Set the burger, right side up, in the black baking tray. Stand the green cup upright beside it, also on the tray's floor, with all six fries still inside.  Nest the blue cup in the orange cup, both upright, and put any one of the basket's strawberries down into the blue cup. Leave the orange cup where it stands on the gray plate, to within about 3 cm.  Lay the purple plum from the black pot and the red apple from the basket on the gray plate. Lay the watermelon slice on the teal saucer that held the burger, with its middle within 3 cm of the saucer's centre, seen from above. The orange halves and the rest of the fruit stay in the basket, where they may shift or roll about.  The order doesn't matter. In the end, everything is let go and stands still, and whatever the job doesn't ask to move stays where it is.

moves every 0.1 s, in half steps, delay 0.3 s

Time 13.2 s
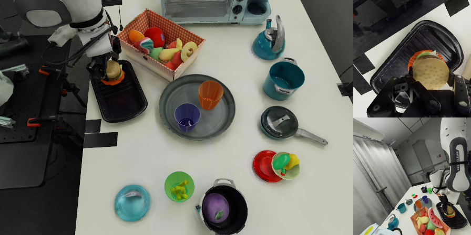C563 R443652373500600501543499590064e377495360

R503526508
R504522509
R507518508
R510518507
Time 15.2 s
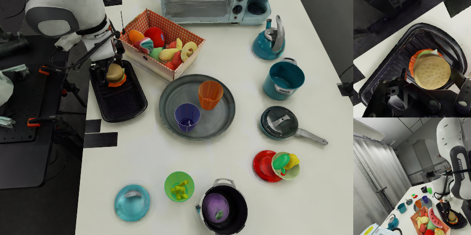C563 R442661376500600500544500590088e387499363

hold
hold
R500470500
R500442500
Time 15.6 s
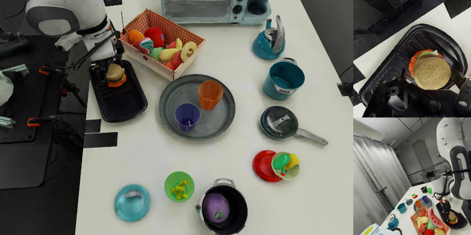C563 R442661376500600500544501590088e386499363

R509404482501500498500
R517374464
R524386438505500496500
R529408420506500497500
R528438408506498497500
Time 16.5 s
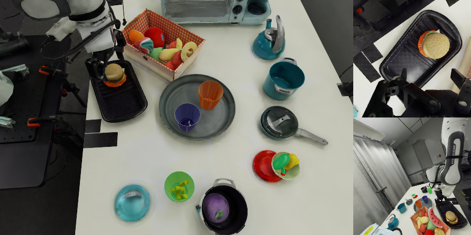C563 R449642363500600500546500589088e370492357

R529492436505496498469
R533496434505496498478
R536498431507496499488
R542498420507496499500
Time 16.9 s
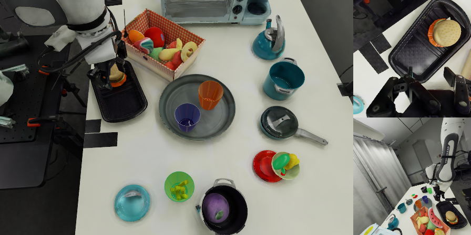C563 R452640355501600501546498589061e369492355

R534500435505496498500
R536502431505496498500
R537502429505496498500
R542500420507496499500
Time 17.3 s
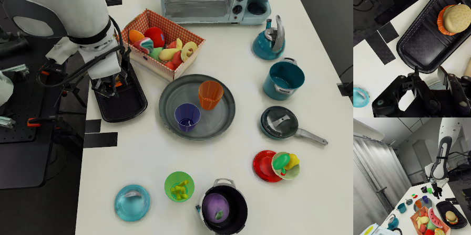C563 R456638345502600503546497589044e371492353

R534502436505496498500
R538502432505496498500
R539502430505496498500
R545500420505496498500
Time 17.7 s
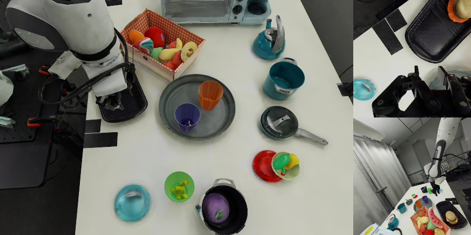C563 R461637334503600504546495589044e374493351

R536502435505496498500
R538504432505496498500
R540504428507496499500
R546502418508496497500
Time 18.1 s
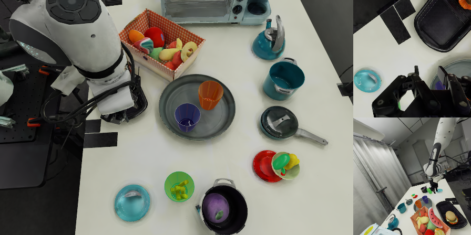C563 R465636324503600505546494588044e378495349

R539504435506496497500
R541504431506496497500
R542506429506496497500
R547504419506496497500
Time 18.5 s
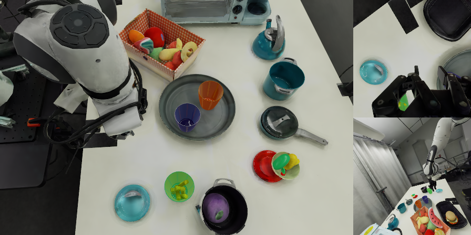C563 R470635314503600506546493588044e382497347

R539506435506496497500
R541506431506496497500
R544506428506496497500
R552502419507496495500
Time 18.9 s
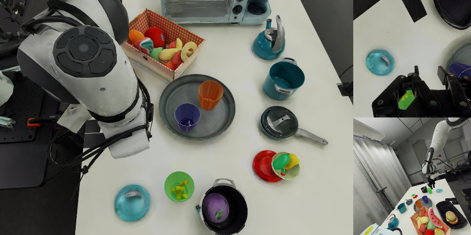C563 R475633304504600507546492588044e387500343

R543504435507496495500
R544506430507496495500
R545508427507496495500
R551506416507496495500
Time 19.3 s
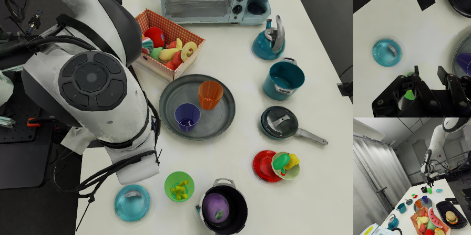C563 R479632293504600508547491588044e391503340

R544508433507496495500
R544512433507496495500
R543518439507494495500
R544518442507494495500
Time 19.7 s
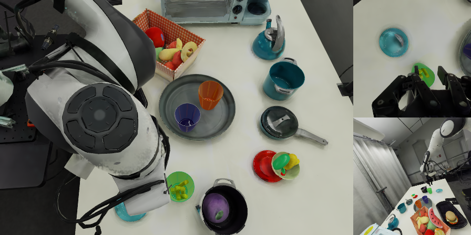C563 R484631282505599510547489588044e396507335

R542518445507496495500
R538518454507496495500
R532526469507496495500
R527530483505496494500
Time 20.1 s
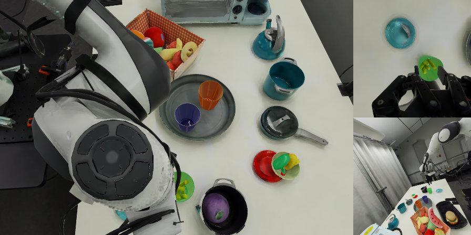C563 R488632274504599511547488588044e400512331

R523532492505496494500
R521532495505496494500
R520530497506496492500
R522530498505496491500
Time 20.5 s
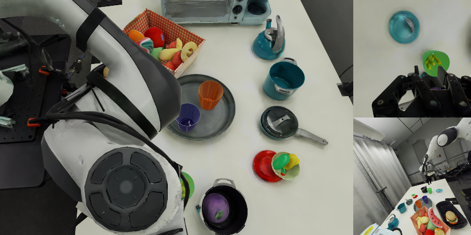C563 R490633270504599511547488588044e402515329

R520528497505496491500
R521522495505496491500
R521518495503496490500
R522514493503496490500
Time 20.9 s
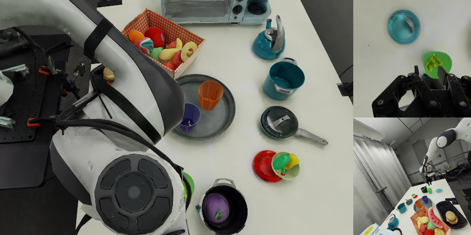C563 R490636270503599512547488588044e404517328

R519512494503496490500
R519512494503496490500
R519512494503496490500
R515512492502498492500
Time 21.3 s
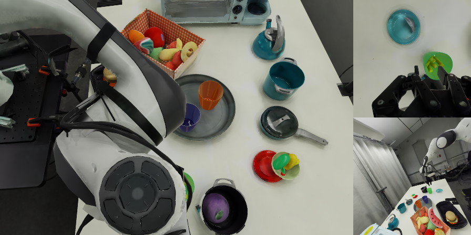C563 R491638270503599512546488588044e404518328

R511510492501498494500
R507506495
R504502500
hold
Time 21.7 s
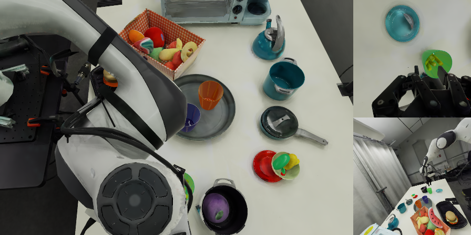C563 R492639270505599513545486588044e404519327

R501496503
hold
hold
R497498501
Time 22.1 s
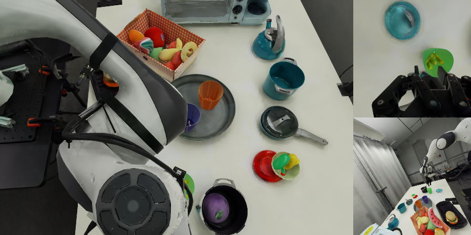C563 R493639269507599514544485588044e405520326

R497498501
R497498501
R497498501
R496498503
R497498501
R497498501
R497498501
R497498501
R496498503
R496498503
R501512503
R506526505
R508540506
R510550507
R511546506
R513544505
R513540505
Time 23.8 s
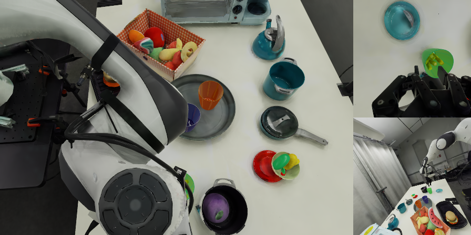C563 R493641270506599514544485589044e405520326

R514536503
R512530502
R513530500
R513528500
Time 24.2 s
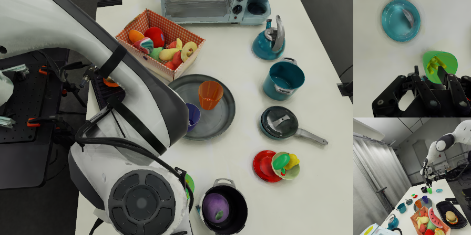C563 R493646271506599514544485588044e407522326

R513530500
R512532502
R513528500
R513522500
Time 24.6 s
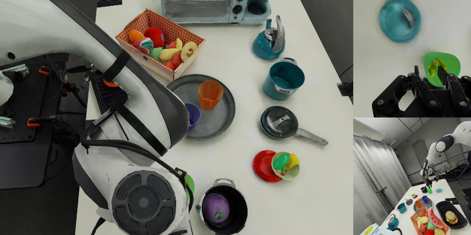C563 R493649271506599514544485588044e408523325

R513516500
R514512499
R514512499
R513512498501500498460
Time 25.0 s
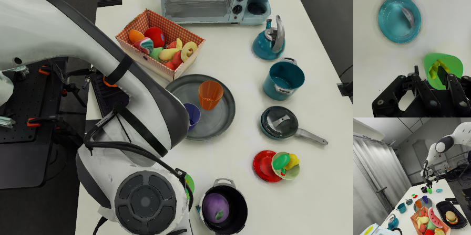C563 R493651272506599514545485588044e408525325

R508510497501500498460
R506506497500500500460
R502502496500500500469
R501498498500500500479
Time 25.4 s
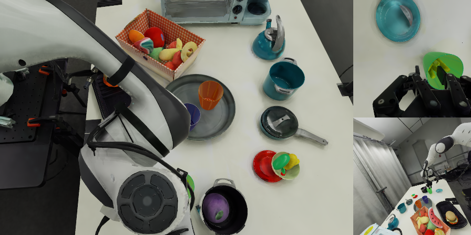C563 R495652272506599514545485588031e409525325

R498498499500500500488
R497498501
R497498501
R497498501
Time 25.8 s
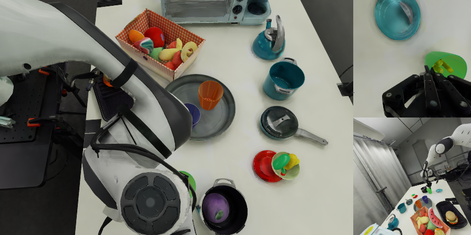C563 R495653271507599513545485588004e410526325

R497498501
R497498501
R497498501
R497498501
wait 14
R495472504
R493446505
R477438531
R459440556
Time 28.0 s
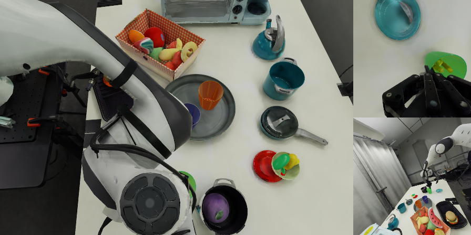C563 R495652271507599513545485588004e409526325

R448452572
R440470584
R437482589
R436492588
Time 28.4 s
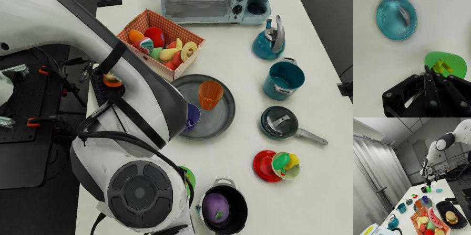C563 R494645274508599514544484589004e406520327

R436494588497506501496
R436494586497506501496
R437492585497506501496
R438490583497506501496
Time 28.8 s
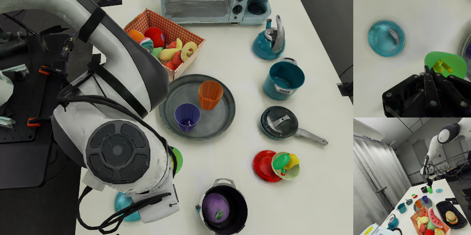C563 R486642287506599515542483589004e400512332

R439488581496508500496
R441488582496508498496
R441488582496508498496
R441488582498506499496
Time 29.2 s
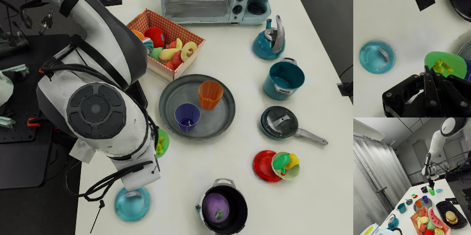C563 R477642300506599515542484589004e393505338

R442488580498508499496
R444488581498508499496
R445488579496508498496
R446486580496508498496
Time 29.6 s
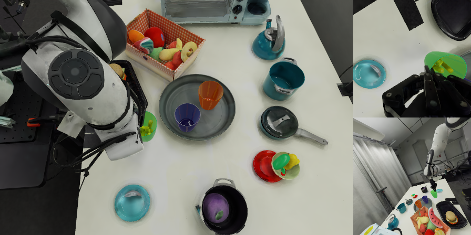C563 R469642312505599515542484589004e386500343

R446486580497508496496
R446486580499508497496
R446486580499508497496
R450498578499508497496
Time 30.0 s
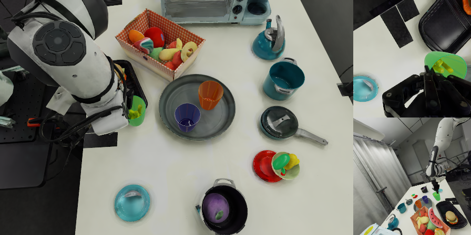C563 R461641325505599515542485589004e379496347

R456506572499508497496
R464512560499510497496
R478524542499510497496
R491528525500510496496
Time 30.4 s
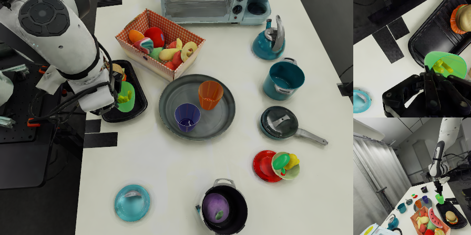C563 R452641337505599514541485590004e372493351

R500530513502510496496
R505530507501508498496
R511532501
R513532500
